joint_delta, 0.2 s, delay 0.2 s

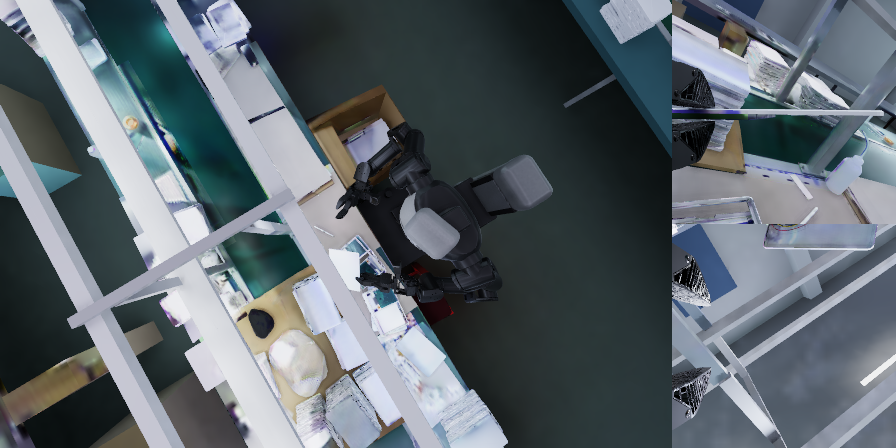R joints 38 -29 -2 -105 58 -32 -59, 312 -256 276, 79 25 56, -36 -55 75, 57. L joints 27 33 -14 -138 -37 11 -24, 385 67 209, 74 -60 -32, -57 -30 -77, 10. Camera 383 -145 1529, -3 -5 -100, -86 52 0

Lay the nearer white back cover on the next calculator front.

R508481482524490485481508 L739557656474413461666490
